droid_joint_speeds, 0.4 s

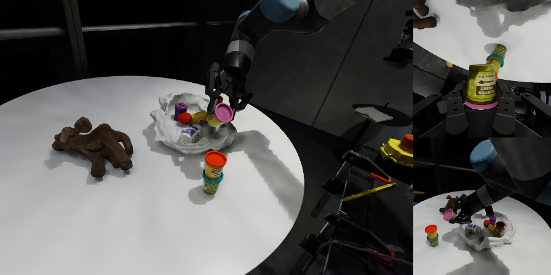R joints -204 -57 99 -88 -57 0, 526 61 172, -31 72 -62, -67 -62 -40, 41. Camera 280 486 420, 45 -70 -56, -77 -62 15

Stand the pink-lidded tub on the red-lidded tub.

[0.06, 0.36, -0.06, 0.91, 0.29, 0.24, 0.99]
